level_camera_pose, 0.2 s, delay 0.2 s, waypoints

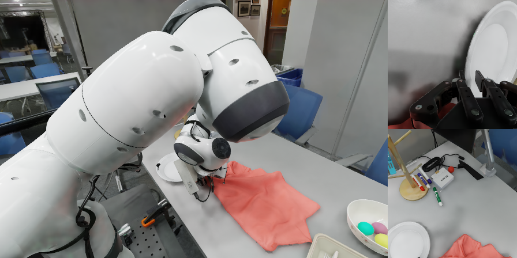R -48 616 653, -33 79 52, -43 -61 67, 25. Camera 639, -3 49 87, 100 6 0
R488654413467579552457439567025

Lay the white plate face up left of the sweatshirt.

R488653413467579552457438566025
